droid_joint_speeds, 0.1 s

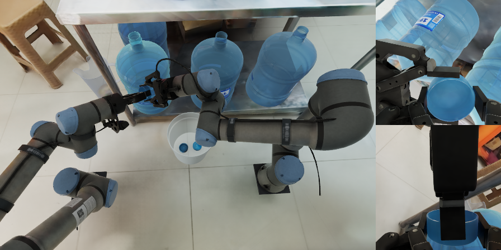R joints -15 -93 -107 -11 89 -49, 305 127 506, 24 82 -52, 74 20 65, 57. L joints -107 -54 -137 -19 63 151, 298 128 510, 60 -66 -44, 34 72 -61, 56. Camera -167 -26 1181, 43 -2 -90, -5 -100 0

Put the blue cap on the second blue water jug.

[-0.01, 0.00, 0.00, 0.00, 0.03, -0.03, 0.54, 0.00, 0.00, 0.00, 0.00, 0.00, 0.00, 0.55]
